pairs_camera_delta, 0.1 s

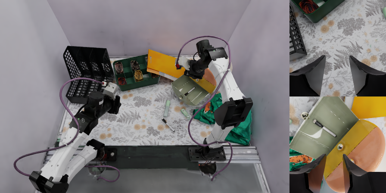R 275 -123 903, -25 18 95, 14 -97 22, 32. L -153 29 854, 39 -42 82, 90 37 -25, 45. Camera 955, -2 -52 -86

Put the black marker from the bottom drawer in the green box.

R: position x=-4 y=+40 z=+47 rotation rx=-10.5 ry=-2.3 rz=-24.1 grip=-1 | L: position x=+0 y=+0 z=+0 rotation rx=+0.1 ry=+0.0 rz=+0.0 grip=+1
